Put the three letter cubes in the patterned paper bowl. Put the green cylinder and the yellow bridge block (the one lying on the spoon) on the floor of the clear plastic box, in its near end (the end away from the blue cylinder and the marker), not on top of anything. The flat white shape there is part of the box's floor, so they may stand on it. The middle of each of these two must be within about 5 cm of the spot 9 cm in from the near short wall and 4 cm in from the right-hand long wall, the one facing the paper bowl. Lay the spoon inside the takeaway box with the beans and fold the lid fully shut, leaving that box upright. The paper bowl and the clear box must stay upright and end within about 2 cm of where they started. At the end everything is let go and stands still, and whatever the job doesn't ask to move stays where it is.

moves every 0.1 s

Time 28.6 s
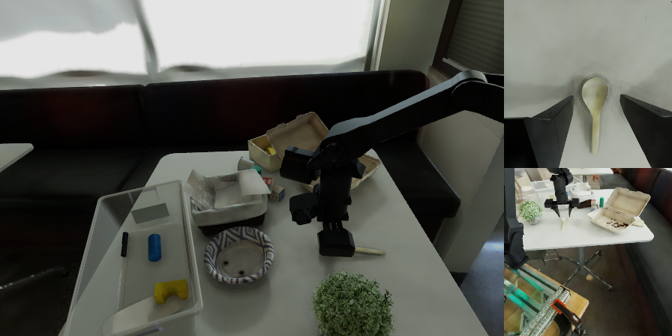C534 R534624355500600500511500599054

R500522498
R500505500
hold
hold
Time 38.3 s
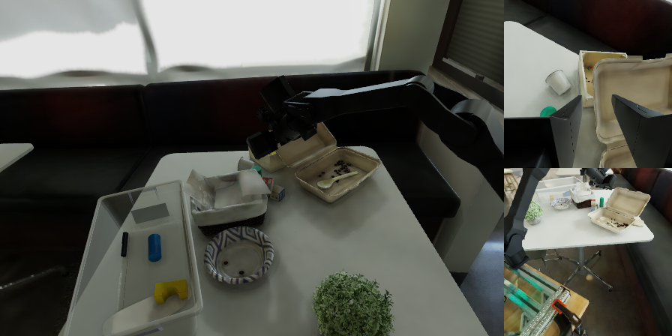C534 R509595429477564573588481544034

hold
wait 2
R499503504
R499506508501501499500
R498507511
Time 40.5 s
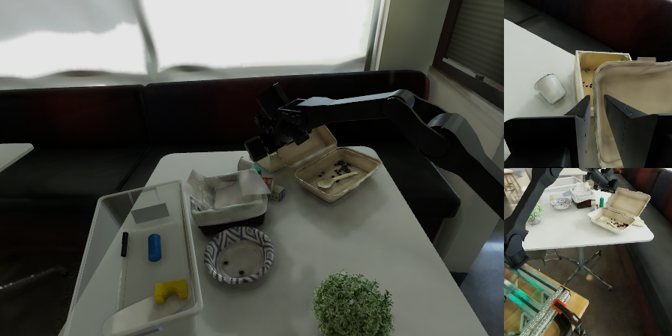C534 R508601436479564574588479542016

R500500500500500500495
R501501500500500500495
R500500500500500500495
R499500500500500500495
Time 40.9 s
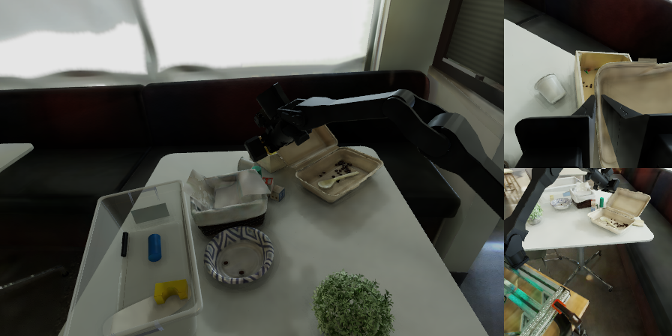C534 R508601436479563574588479543006

R500500500500500500495
R500500500500500500495
R500500500500500500509
R501497499503501502500
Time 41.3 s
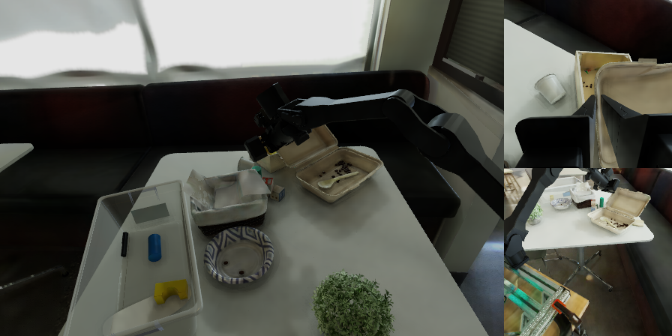C534 R508601436479563575588479542005

R503494497506501504500
R505491494509500507500
R507490492511499510500
R507489490513498511500
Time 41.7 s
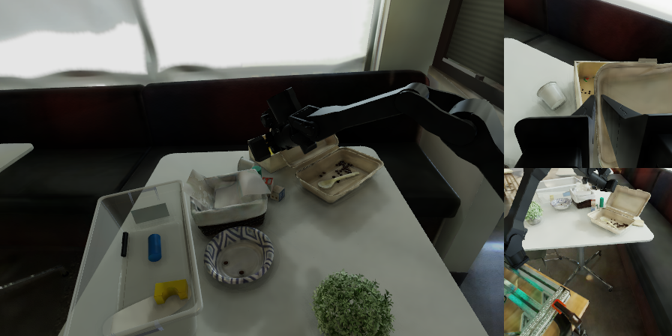C534 R510597434473550582590484540006

R508490489512497511500
R508490490512497511500
R508491490511499510500
R505495493508499507500
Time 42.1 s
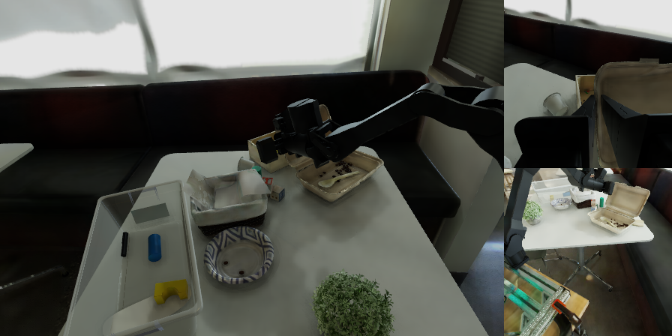C534 R513593430464532588591490540006

R506495493508499507500
R507494490510499508500
R506495492508500506500
R506496492508500506500
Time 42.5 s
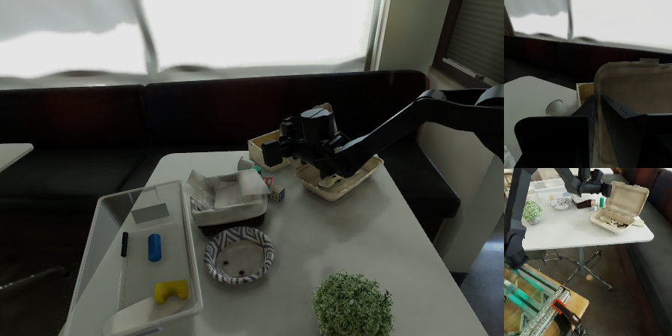C534 R515591427461518590591494541006

R508495491510501508500
R506497491508501506500
R506498491508500506500
R508498490510499508500
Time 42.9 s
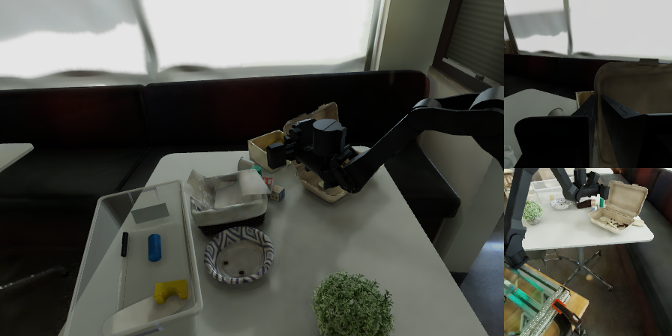C534 R518589424461503592592499539006

R507499492508499507500
R506498491508499506500
R507499489510499507500
R507500491508499506500
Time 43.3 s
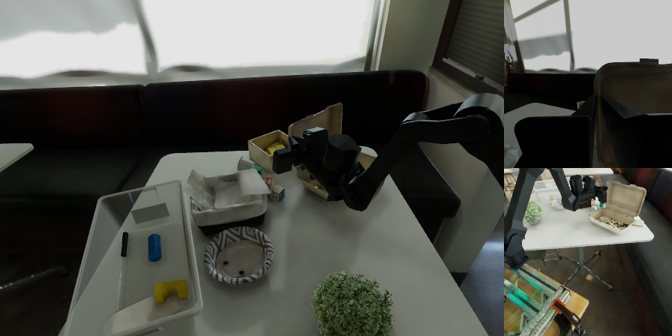C534 R521588420460487591591503541006

R505500493503500502500
R504501494
R503501496499500499524
R501500498499500500524
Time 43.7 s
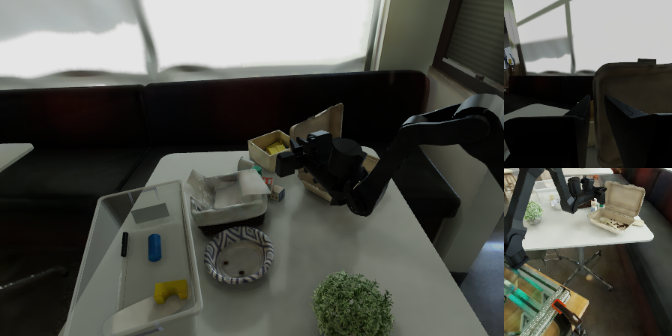C534 R522589418460486590591503541016

R500499500500500500514
hold
hold
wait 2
R502499495
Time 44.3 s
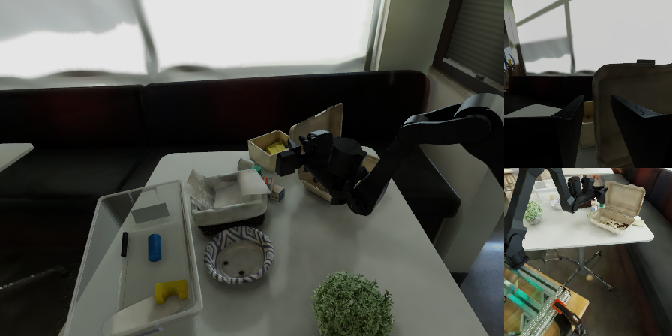C534 R522588418460486591591503541031

R504495490
R504491491
R502489495
R502484500496499494500
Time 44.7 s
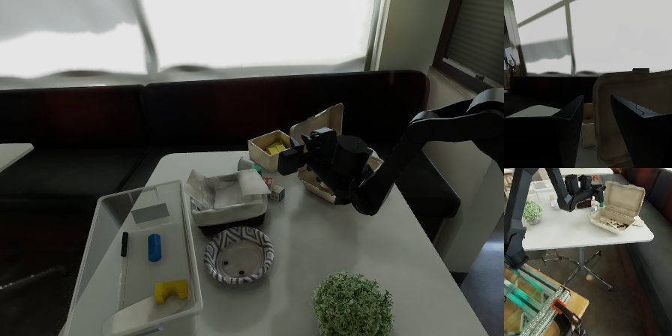C534 R523585415460487591591502541031

R503479502492497487500
R505473509490495484500
R506471515489495485500
R506472516488495486500
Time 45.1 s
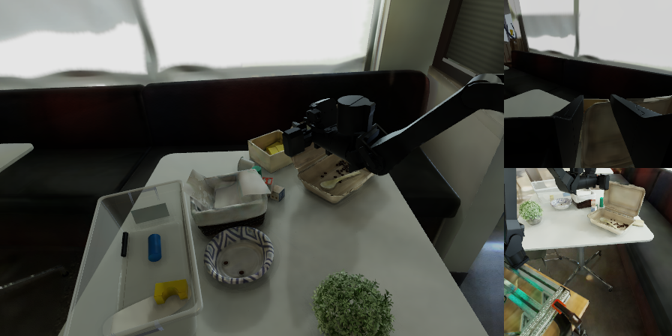C534 R525575420454509588588491547031

R505476514487495487500
R503487508492497492500
R501495503497499497500
hold
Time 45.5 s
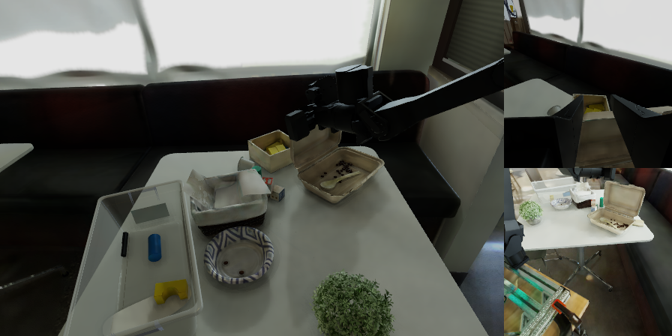C534 R526570422452522585585488551031

hold
hold
R499500501
R498501505499499499500
R497502511497499497500
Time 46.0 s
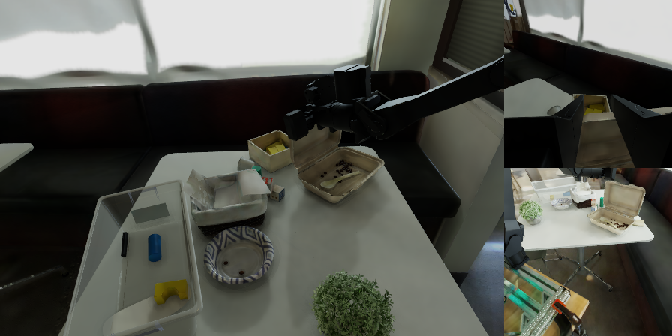C534 R526571423452523585585487551031

R497502517495498496500
R496502520493497495500
R497503523492497494500
R498504523491497494500
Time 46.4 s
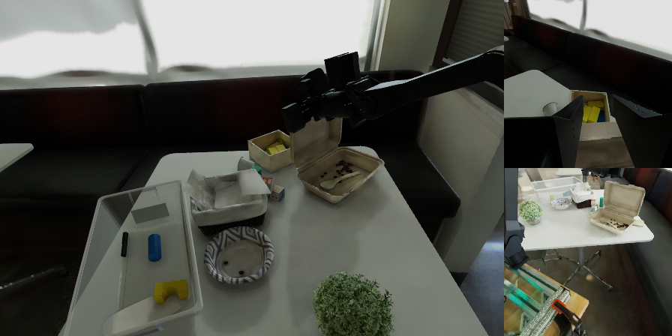C534 R524572431451534581582487555031

R501505524490497494500
R504504523489497494500
R506505520489497494500
R509505517489497495500
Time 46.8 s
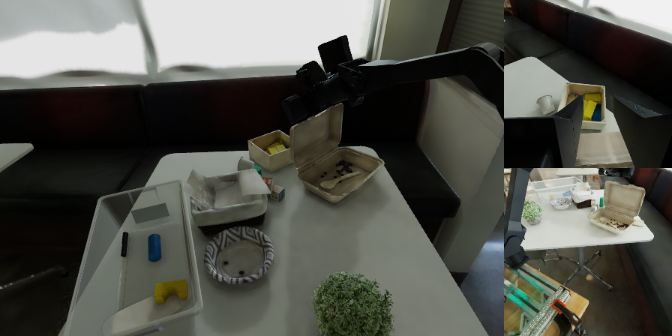C534 R526574440452551571579489561031

R510505514488497496500
R512503512489497497500
R513503509490497497500
R511503505491498498500
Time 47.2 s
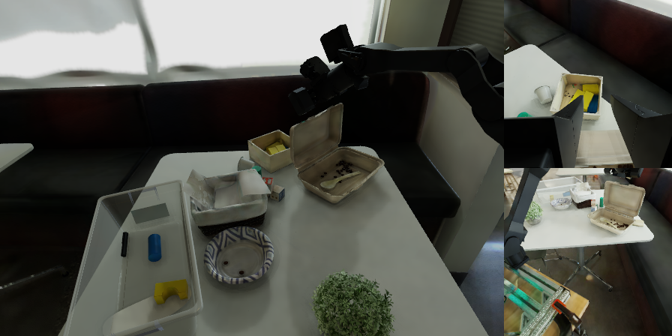C534 R531576445452563561576495565031

R510502503492499499500
R507502501494499499500
R505502501497499499500
hold
